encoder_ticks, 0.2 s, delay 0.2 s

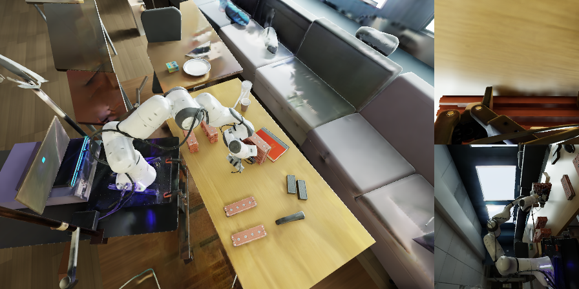R joints 21 57 -7 -96 99 167 -113, 666 141 6, 39 27 -88, -57 82 0, 89. Camera 379 -481 1173, 6 53 -84, 100 -10 1
2289,2702,1969,950,3170,3945,763,89

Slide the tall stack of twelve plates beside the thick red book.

2297,2740,1971,1017,3131,3950,823,89
